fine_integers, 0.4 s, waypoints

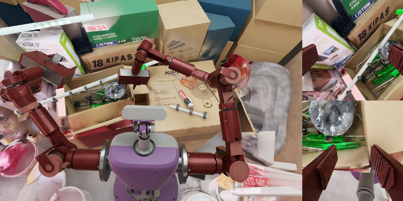R 426 111 198, 6 27 -96, 18 -95 -26, 42. L 380 376 453, 79 -1 -61, -33 -85 -40, 92. Camera -118 -23 1027, 48 0 -88, 3 -100 1
42644,11113,19846,-28577,-2452,-1269,4182,37981,37621,45306,-25368,7193,-12447,9200

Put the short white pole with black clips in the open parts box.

42672,-4015,19226,-29721,237,-586,4196,37972,37621,45324,-25371,7189,-12442,9200
